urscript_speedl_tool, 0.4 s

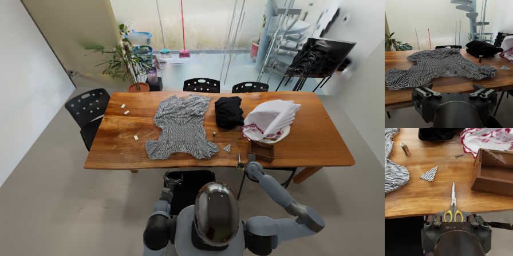R 414 1216 601, 3 85 53, 100 0 -7, 49. L -97 1177 522, 21 28 94, 98 0 -22, 103. Camera 1274, 2 78 62, 100 -2 0

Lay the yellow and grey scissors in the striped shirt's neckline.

speedl(in_tool([0.054, 0.001, 0.111, 0.02, 0.01, -0.01]), a=5) # right
rq_move(179) # right
speedl(in_tool([0.000, 0.000, 0.000, 0.00, 0.00, 0.00]), a=5) # left
rq_move(0) # left
